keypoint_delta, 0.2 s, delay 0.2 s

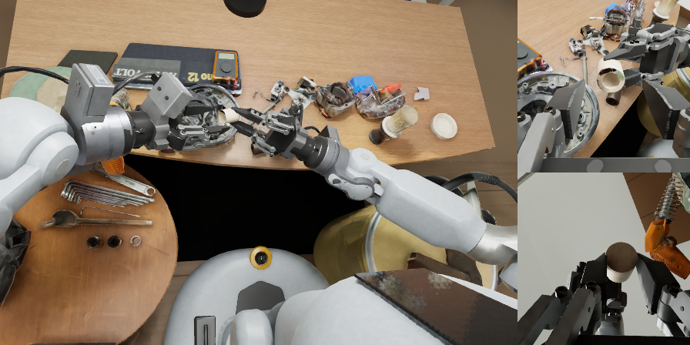R 63 539 256, -94 -19 27, -29 87 -40, 26. L 29 518 237, 76 51 40, 58 -27 -77, 54. Camera 705, 19 95 26, 98 -20 0

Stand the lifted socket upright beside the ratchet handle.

R500500500496510495503489504 L509506506503498496498500503
